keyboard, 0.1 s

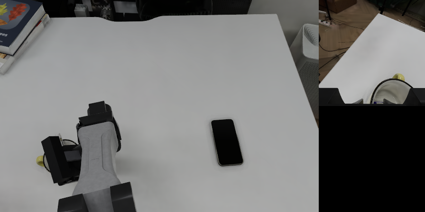R -234 698 222, -80 55 -23, -40 -21 89, 37. Camera 771, 0 86 52, 100 -1 0

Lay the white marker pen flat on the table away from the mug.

> r11 x1
